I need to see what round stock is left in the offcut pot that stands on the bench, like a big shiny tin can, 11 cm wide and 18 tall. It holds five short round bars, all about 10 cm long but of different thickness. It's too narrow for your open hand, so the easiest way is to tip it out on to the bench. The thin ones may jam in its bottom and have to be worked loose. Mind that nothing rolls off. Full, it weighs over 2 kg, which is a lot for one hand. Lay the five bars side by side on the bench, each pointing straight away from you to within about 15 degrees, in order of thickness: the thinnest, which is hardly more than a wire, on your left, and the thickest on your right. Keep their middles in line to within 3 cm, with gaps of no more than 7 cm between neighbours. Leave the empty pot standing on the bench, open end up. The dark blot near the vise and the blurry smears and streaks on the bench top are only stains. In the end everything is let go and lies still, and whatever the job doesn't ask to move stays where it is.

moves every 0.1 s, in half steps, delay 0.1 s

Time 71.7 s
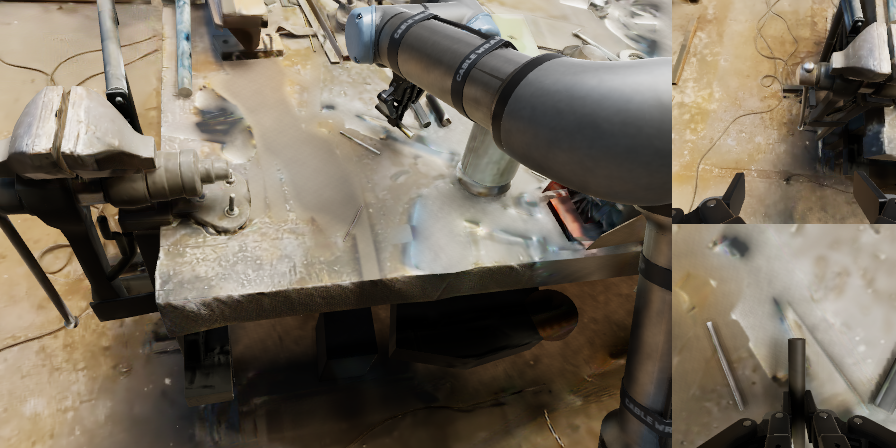C554 R557666437500600500583500556014 L391586292489589545595496530087

R553542596500568500490
R538532562500546500490
R525522535498528499490
R514514518498514499490
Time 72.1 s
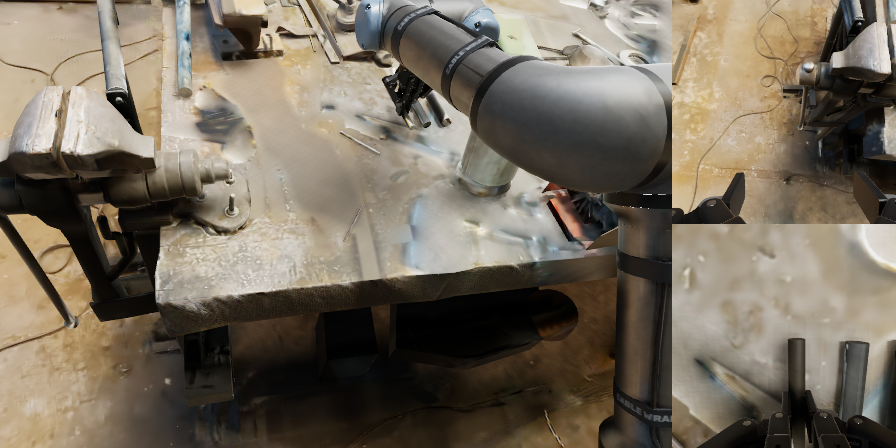C554 R562670447500600500594500534014 L391586292489589545595496530087

R508510507498508499490
R506508502
R504506500
R504506500
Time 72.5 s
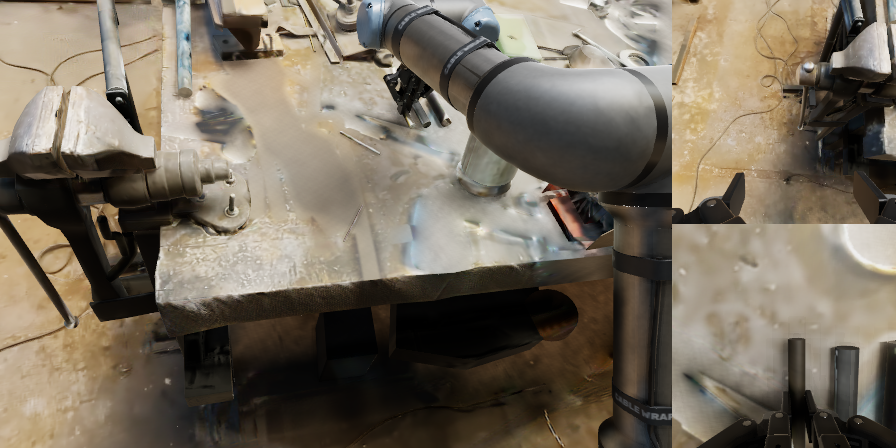C554 R563671449500600500596500529014 L391586292489589545595496530087

R503504499
hold
hold
hold
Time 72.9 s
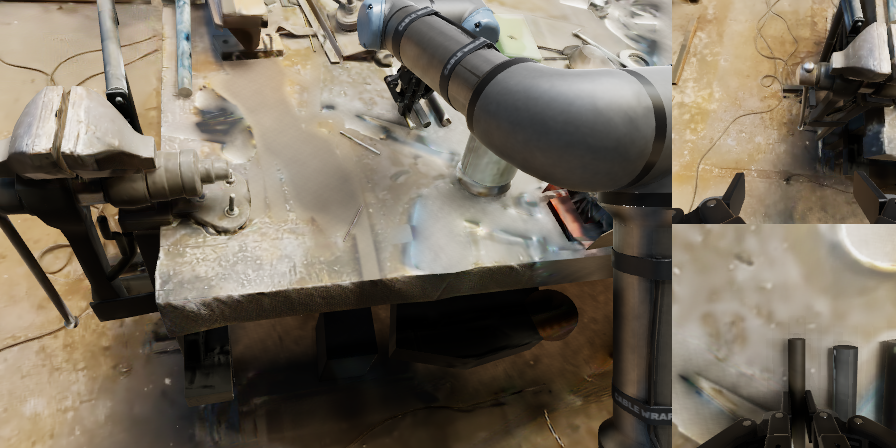C554 R563672449500600500596500529014 L391586292489589545595496530087

hold
R500502500
hold
R500506500
R499506502
R499508502
R500508500
R500510500
R500510500
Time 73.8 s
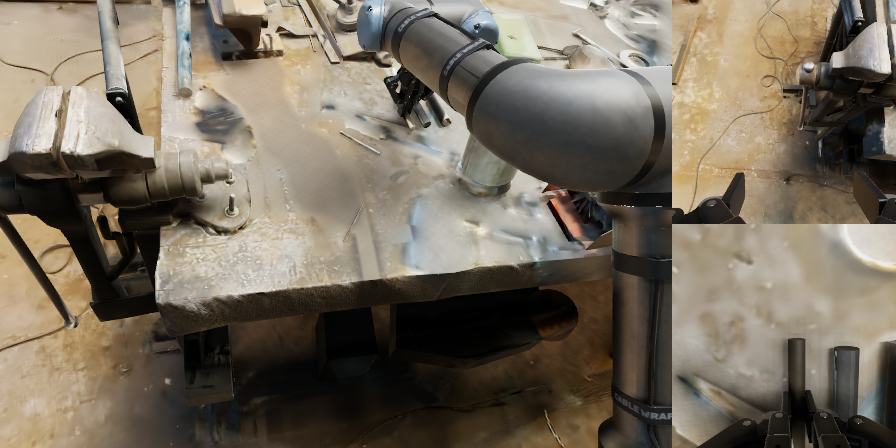C554 R563673449500600500596500529014 L391586292489589545595496530087

R500510500
R500508500
R500504500
hold
